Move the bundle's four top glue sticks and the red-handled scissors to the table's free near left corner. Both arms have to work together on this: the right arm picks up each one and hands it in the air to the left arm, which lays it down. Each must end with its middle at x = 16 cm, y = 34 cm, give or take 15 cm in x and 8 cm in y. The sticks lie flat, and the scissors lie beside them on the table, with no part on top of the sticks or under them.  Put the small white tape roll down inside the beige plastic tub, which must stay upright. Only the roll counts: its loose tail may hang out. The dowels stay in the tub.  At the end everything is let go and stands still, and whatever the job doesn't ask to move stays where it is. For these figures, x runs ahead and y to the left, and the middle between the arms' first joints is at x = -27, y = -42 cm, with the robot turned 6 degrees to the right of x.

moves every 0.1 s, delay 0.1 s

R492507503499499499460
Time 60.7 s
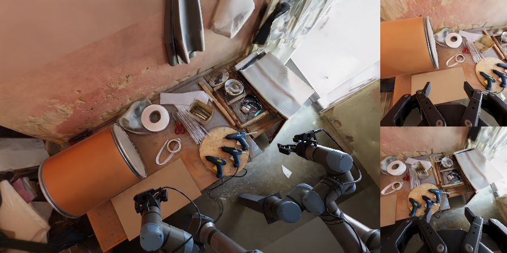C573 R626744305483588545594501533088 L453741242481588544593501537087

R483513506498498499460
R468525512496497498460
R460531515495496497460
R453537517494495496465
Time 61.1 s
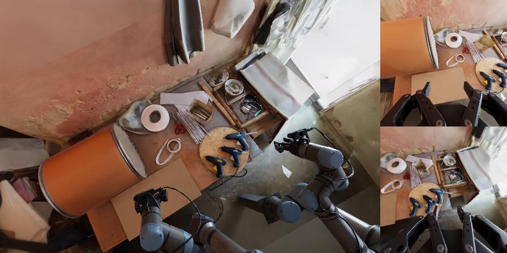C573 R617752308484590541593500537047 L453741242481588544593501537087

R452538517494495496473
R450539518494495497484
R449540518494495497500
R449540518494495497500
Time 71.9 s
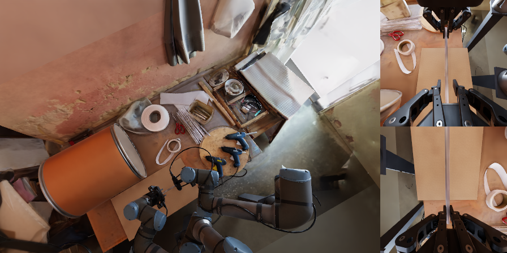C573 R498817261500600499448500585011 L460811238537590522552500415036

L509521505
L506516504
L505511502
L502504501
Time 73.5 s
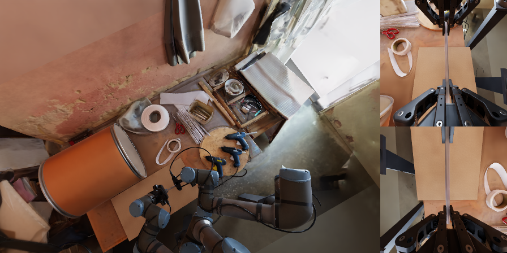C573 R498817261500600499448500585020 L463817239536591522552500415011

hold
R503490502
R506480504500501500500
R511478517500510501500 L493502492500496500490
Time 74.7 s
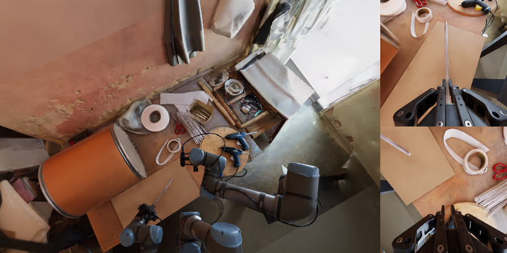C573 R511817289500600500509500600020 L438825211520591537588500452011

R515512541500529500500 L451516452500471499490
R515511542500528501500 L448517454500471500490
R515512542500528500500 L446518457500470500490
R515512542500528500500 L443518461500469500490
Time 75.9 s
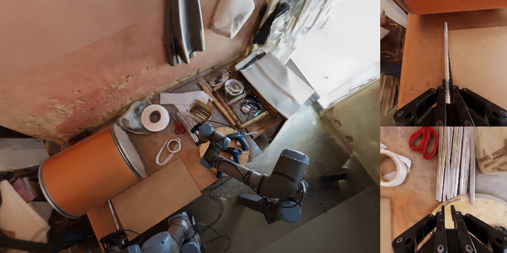C573 R523839325500600501577500564020 L384841177481591538589500546011

R501503502 L497502499
hold
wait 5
R500503500 L499504502
R500507501 L498507504
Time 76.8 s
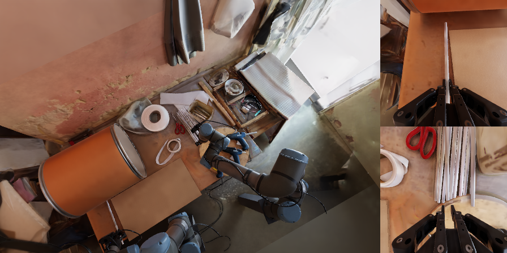C573 R523840325500600501577500564020 L383842177480591538588500547011

R500512501 L497511506
R500515501 L497513507
R497511504 L498511506
R494506507 L499507504
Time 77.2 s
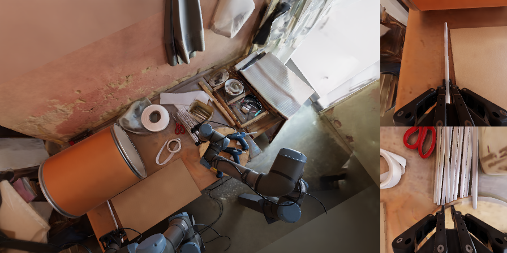C573 R523844326499600501577500564020 L382846179480591538588500547011

R492502510 L500502502
R492502510
R493502510 L500500500500500500514
R492502509 L499500499500500500508
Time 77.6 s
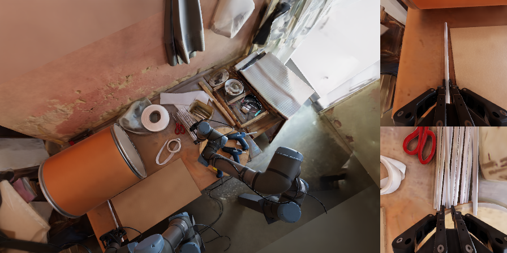C573 R519844330499600501577500564020 L382846180480591538588500547011

R493503509 L498500499500500500508
R492504509 L498500499
R495504507 L500490497
R497504504 L503479495
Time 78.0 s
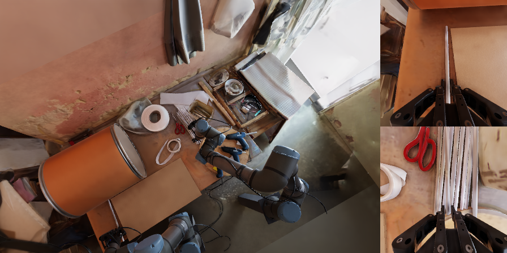C573 R517845333499600501577500564020 L381846179481591538588499547019

R500503501 L511466497500505500500
R500503500 L520462501500509501500
R500502500499500499480 L530465508500515501500
R500502500499500499480 L536472513500518501500
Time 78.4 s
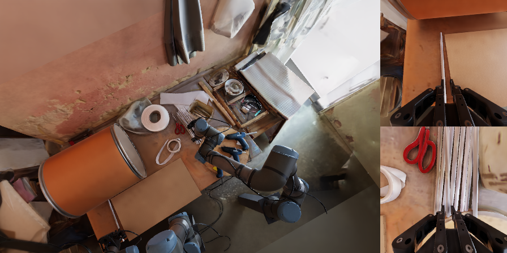C573 R516845334500600501577500564019 L388833179484591539592500538019

R500501500499500500481 L540476516500520500517
R500501500500500500490 L540476516500520500517
R500493499500500500490 L540476517500520500516
R499485499500500500490 L540477518500520500500
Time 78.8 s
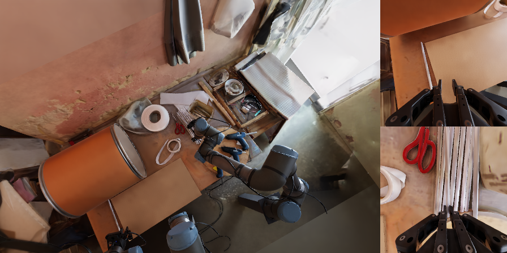C573 R517845334500600500577500564011 L402825185495590542599500513036

R497470495500498500490 L539478519500520500500
R495460493500497500490 L539479520500520500500
R495460478500488500490 L538480523500521500500
R496465467500480500490 L538481525500521500500
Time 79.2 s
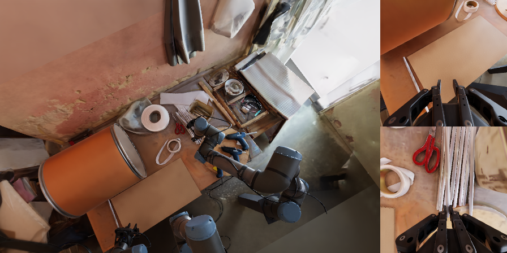C573 R516833331500600500574500568011 L417817192506590542599500487036

R497477455500472500490 L536484528500521500500
R497484453500471500490 L536485529500521500500
R497490451500471500490 L534487532500521501500
R496489452500471501490 L534488533500520501500
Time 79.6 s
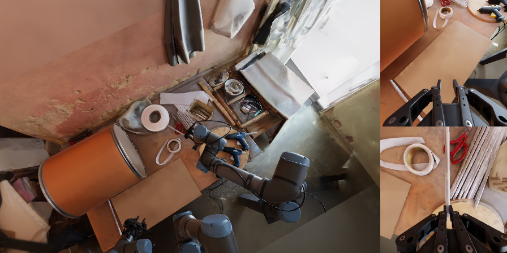C573 R515827314500600500545500589011 L430811203517590539592500461036

R497489453500470501490 L532491535500520500500
R497489452500470501490 L531492536500520500500
R495489451500470500490 L530493537500520500500
R493489450500471500490 L530494537500520500500
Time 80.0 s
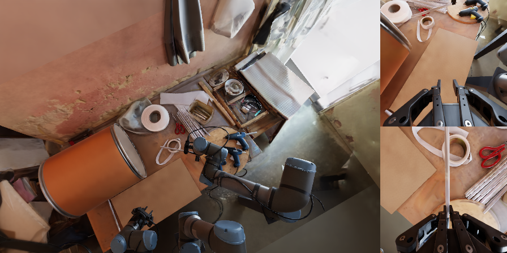C573 R514823296500600500508500600011 L441808216526591534579500439036

R488489449500470500490 L530494537500520500500
R485489447500470500490 L530494537500520500500
R481490449500472500490 L529494535500518500500
R480490452500475500490 L527495533500517500500
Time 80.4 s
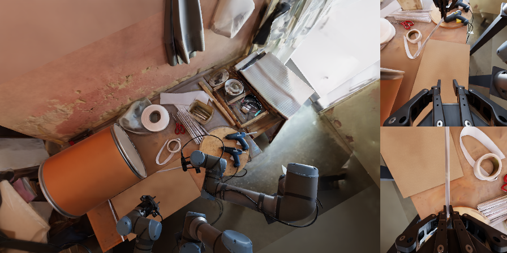C573 R509820278500600500471500596011 L452806230533591526562500421036

R481492460500480500490 L519496523500512500500
R483492467500483500490 L511498515500508500500
R488495478500489500490 L504499506
R492496485500493500490 L502500502
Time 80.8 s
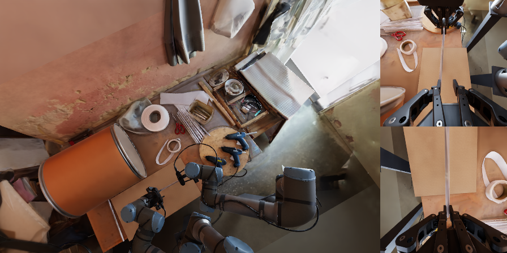C573 R503817265500600499450500587011 L457805236536590522552500414036

R496498494
R498499497
hold
hold
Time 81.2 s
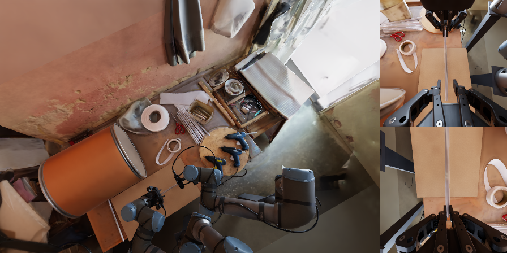C573 R502817263500600499448500586011 L457805236536590522552500414036

hold
L503507502
L506514504
L508520505
L509521505
L509521505
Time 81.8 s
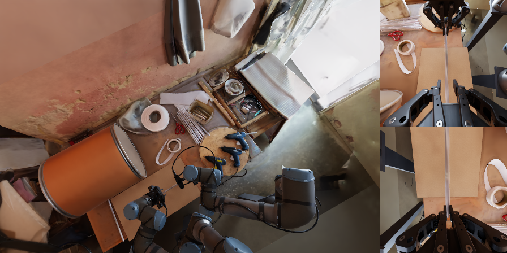C573 R502817263500600499448500586011 L459811238536591522552500414036

L509521505
L507516504
L505512503
L503505502
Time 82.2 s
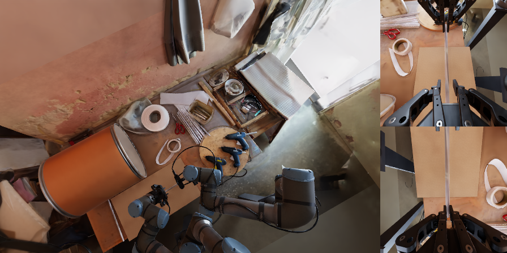C573 R502817263500600499448500586011 L462817239536591522552500414036

L501503501
L501501500500500500464
L501501500500500500464
L501500500500500500464
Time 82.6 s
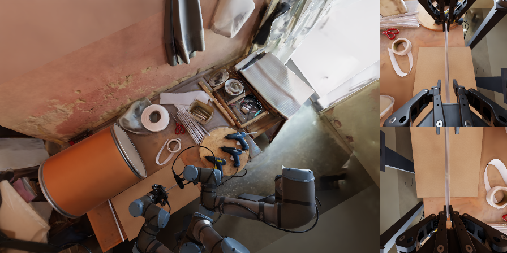C573 R502817263500600499448500586011 L462817239536591522552500414020

L500500500500500500480
L500500500500500500490
L500500500500500500490
L500500500500500500490
hold
R500500500500500500514
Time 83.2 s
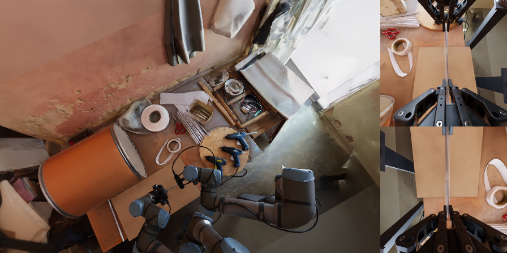C573 R502817263500600499448500586011 L462817239536591522552500414010

R500500500500500500509
R500500500500500500509
hold
R503489502
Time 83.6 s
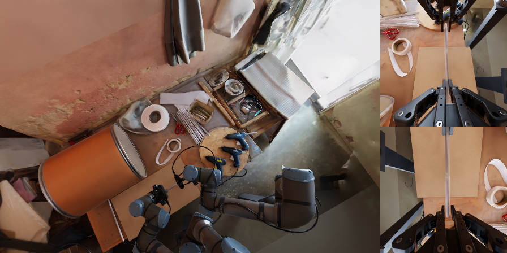C573 R502817263500600499448500586019 L462817239536591522552500414010

R506479505
R509477520501509502500 L493502492500495500490
R510484534501518504500 L486505484500491500490
R509497547501526505500 L474509470500483500490
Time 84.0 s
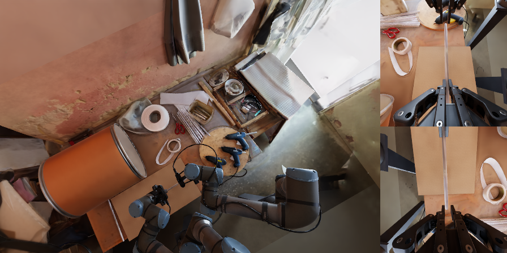C573 R504811269498600500457499590019 L460818237535591524556500417010

R508506550501528506500 L467511462500480500490
R507512552501530506500 L460512454500475500490
R508513552501530505500 L458513453500475500490
R508513552501530505500 L457514452500474500490
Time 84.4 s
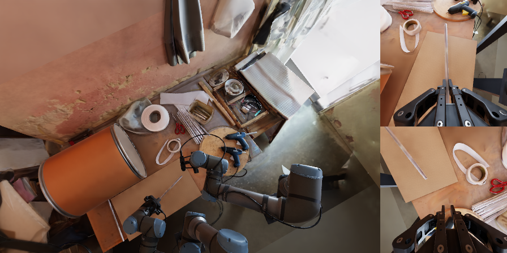C573 R507814290491599504497496600019 L445823219526591534580500440010

R508513552501529505500 L458514452500474500490
R507512552502529506500 L457514453500474500490
R508513552501529505500 L455514455500474500490
R507512552501530506500 L452515458500475500490
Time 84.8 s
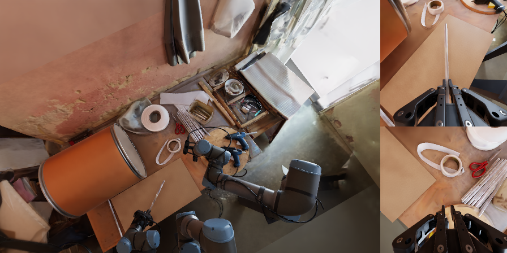C573 R509818306487599509530495595019 L431827204515591540594500465010

R508512552501530506500 L451515459500474500490
R507512552502530506500 L449515462500475500490
R507512553501529505500 L446514464500475500490
R507522552501527505500 L444514468501475500490
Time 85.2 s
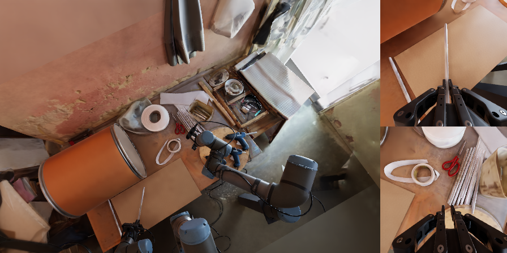C573 R511823325484597516564497577019 L412833190501591542600500497010

R508532552501525505500 L443515469501475500490
R507539539501516503500 L442515472500476500490
R505537527500509502500 L441515474500477500490
R502527513 L448513479500480500490
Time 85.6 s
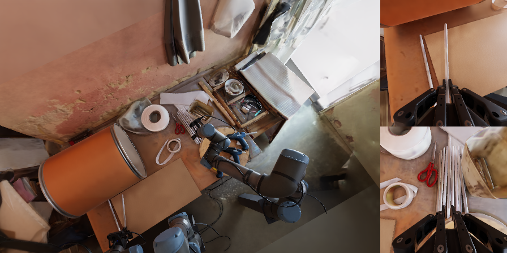C573 R513835340484597521579500561019 L391838179488591541596500527010

R501517508 L456511483500483500490
R501507503 L472507490500489500490
R501503501 L483505494500494500490
L494502498
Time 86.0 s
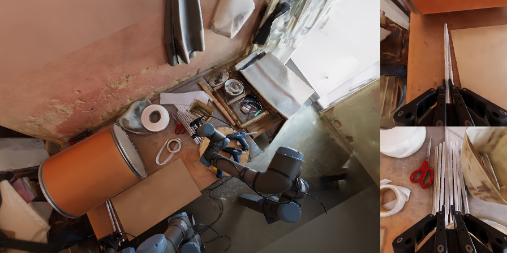C573 R513839342484596521580500560019 L379841175482591538590500543010

L497500499
hold
hold
R500502500 L498504502
R500504500500501500500 L497507504
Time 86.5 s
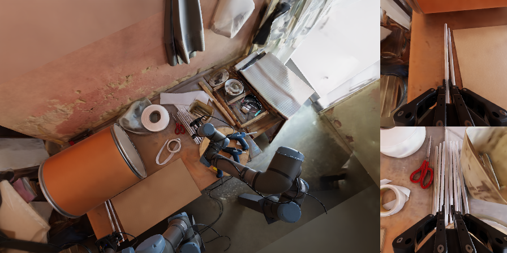C573 R514839342484596521580500560019 L378842174482591538590500543010

R499506500 L496512506
R499507499500502499500 L496513506
R499506499 L497511505
R499505500 L498507503
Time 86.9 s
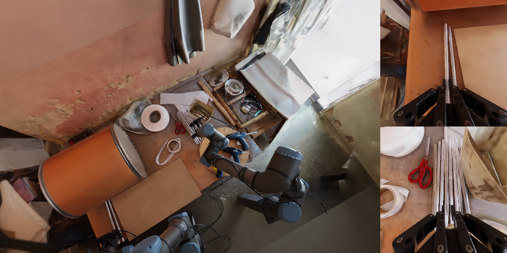C573 R513842342485597521581500558019 L377846177481591538590500543010

R500504500 L499502501
R499504500
R500503500 L499500499500500500514
R500504500 L498500499500500500509
